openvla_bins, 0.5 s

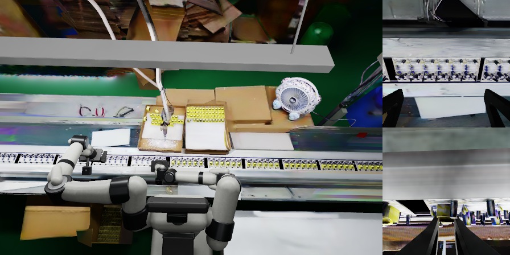R -181 215 1363, 1 -14 99, -100 -6 0, 17. L -521 182 1222, -3 48 88, -100 -3 -2, 89. Camera 1288, 2 -48 -88

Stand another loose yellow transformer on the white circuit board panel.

127 128 127 128 128 128 80 128 128 128 128 128 128 253
